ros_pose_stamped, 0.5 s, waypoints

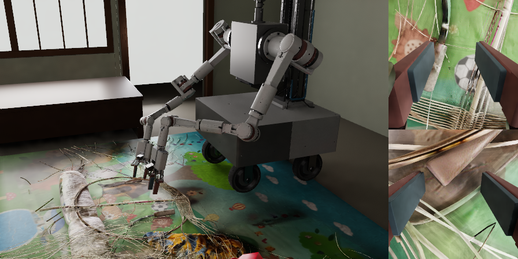R 603 -134 17, 32 37 -87, 76 -64 0, 54. L 609 214 128, 23 6 -97, 22 -98 -1, 40. Camera 941 1682 960, -32 -88 -34, -94 34 0
right_pose: {position: {x: 0.6029, y: -0.1343, z: 0.0169}, orientation: {x: -0.877, y: -0.408, z: -0.230, w: 0.106}}
right_gripper: {position: 0.0536}
left_pose: {position: {x: 0.6094, y: 0.2135, z: 0.1279}, orientation: {x: -0.987, y: -0.107, z: -0.121, w: 0.016}}
left_gripper: {position: 0.0401}

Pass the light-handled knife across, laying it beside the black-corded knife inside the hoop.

right_pose: {position: {x: 0.6068, y: -0.1330, z: 0.0170}, orientation: {x: -0.877, y: -0.409, z: -0.231, w: 0.105}}
right_gripper: {position: 0.0543}
left_pose: {position: {x: 0.6094, y: 0.2161, z: 0.1272}, orientation: {x: -0.987, y: -0.105, z: -0.120, w: 0.019}}
left_gripper: {position: 0.0419}
